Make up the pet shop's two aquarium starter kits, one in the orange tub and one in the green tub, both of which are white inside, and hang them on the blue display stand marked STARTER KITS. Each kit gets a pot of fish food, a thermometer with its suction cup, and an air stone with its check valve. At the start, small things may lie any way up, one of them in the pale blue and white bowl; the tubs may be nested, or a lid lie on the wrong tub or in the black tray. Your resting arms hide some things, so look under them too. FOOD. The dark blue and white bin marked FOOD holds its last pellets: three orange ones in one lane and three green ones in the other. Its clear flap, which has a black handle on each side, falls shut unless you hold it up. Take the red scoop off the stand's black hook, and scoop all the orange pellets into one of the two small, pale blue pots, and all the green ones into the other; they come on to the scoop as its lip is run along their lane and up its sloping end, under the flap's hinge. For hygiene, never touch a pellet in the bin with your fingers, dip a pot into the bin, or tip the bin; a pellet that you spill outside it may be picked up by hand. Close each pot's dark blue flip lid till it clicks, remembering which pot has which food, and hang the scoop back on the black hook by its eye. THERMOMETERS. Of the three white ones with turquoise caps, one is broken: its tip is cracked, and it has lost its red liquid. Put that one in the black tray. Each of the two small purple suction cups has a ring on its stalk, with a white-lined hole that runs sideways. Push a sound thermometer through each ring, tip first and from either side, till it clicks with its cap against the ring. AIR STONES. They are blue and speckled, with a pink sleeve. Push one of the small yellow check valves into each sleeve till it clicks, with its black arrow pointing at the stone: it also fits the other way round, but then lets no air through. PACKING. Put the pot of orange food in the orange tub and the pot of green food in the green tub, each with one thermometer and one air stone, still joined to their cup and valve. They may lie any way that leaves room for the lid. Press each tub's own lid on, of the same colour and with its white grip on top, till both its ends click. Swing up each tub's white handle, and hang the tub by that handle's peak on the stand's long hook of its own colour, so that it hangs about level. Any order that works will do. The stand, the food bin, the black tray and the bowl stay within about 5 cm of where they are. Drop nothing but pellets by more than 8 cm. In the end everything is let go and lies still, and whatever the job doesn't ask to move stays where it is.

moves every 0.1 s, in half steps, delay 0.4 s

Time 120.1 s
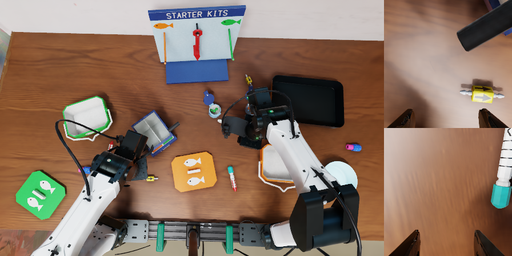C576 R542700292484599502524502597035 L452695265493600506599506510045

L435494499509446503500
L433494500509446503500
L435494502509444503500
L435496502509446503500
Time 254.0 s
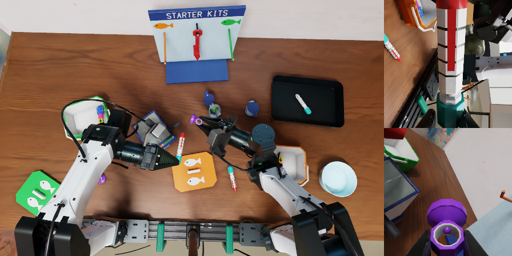C576 R505669298412512546528436571021 L489665268594527480522406474016

R466460496562484486490
R466460496562484486490
R467460497562484486490
R467460497562484486490
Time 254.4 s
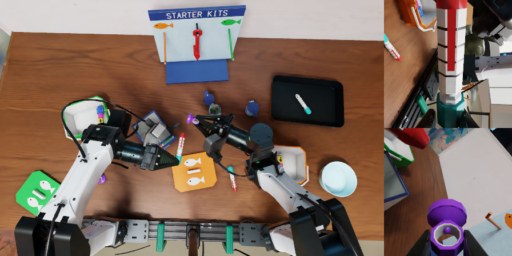C576 R502667298410508543518418554021 L489665268594527480522406474016

R466458496563484488490
R468460494563486488490
R468462494562486489490
R468462494559486488490
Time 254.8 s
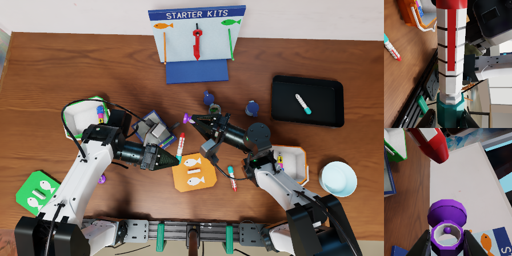C576 R500665297409506540509406534021 L489665268594527480522406474016

R470466486551488491490
R471470481545488492490
R476474482533490496490
R480480480522492498490
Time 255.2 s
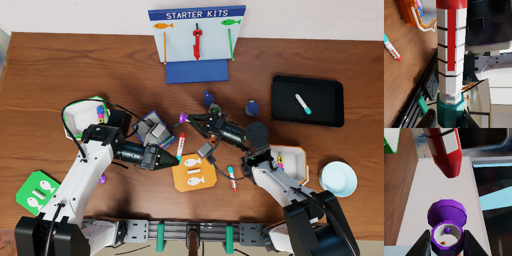C576 R497663298407502537501400507021 L489665268594527480522406474016

R482480476515492502490
R483482473511492502490
R486488471508494502490
R489488472506494501490
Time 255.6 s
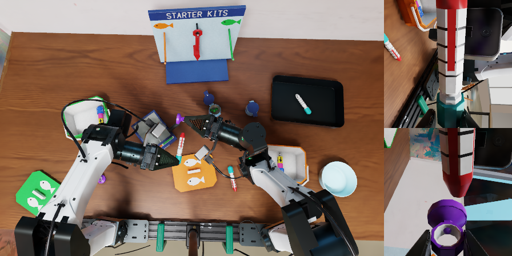C576 R495662296406500535495401486021 L489665268594527480522406474016

R489482476507496503490
R491476482509496503490
R490472485509496503490
R492472488509498503490
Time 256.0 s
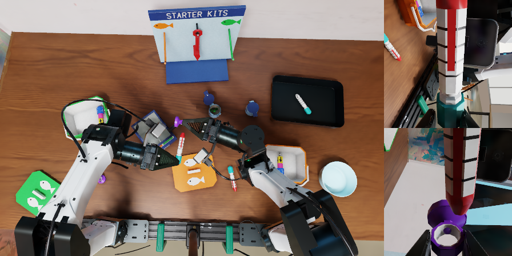C576 R494662295406500533495402483021 L489665268594527480522406474016

R492472488508498505490
R492472488507496503490
R495478492507498503490
R497488495
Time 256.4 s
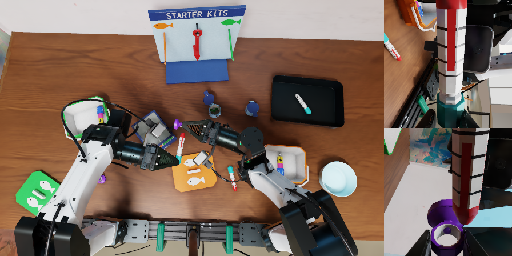C576 R493663293405500532494402483021 L489665268594527480522406474016

R496496498
hold
hold
hold
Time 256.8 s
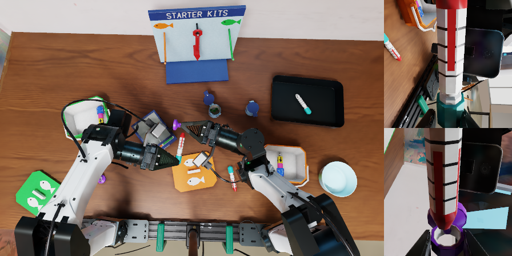C576 R493660292405498531495402480021 L489665268594527480522406474016

L498498501500498500490
L498498501500494500490
L498494504499492498490
L499492506492490498490
L498494508490492499490
L498494508487494499490
